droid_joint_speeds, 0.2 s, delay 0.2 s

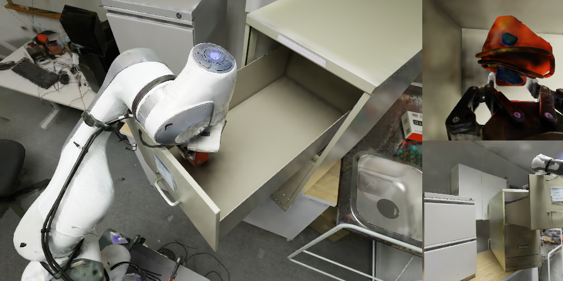R joints -85 -5 51 -62 17 60 87, 420 -158 543, 10 16 -98, 92 -39 3, 56. Camera 98 -350 1105, 52 25 -81, 43 -90 -1

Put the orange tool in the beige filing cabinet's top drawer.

[0.00, -0.03, -0.03, -0.03, 0.02, 0.02, -0.03, 0.80]
